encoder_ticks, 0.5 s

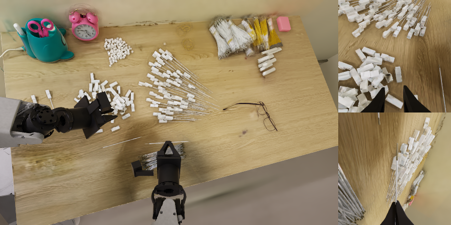R joints -30 -57 64 92 50 6 3, 605 -211 59, 66 56 -50, 20 51 84, 0. L joints 2 18 -40 -103 34 33 -30, 531 -30 56, 77 -28 -57, -29 -95 7, 21. Camera 407 -173 776, 35 5 -94, 72 -65 24
1710,1395,2775,3098,2614,2118,2084,0,2069,2248,1597,874,2439,2420,1712,21

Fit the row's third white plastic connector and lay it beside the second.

1710,1395,2775,3098,2614,2118,2084,0,2106,2214,1542,890,2531,2522,1566,22
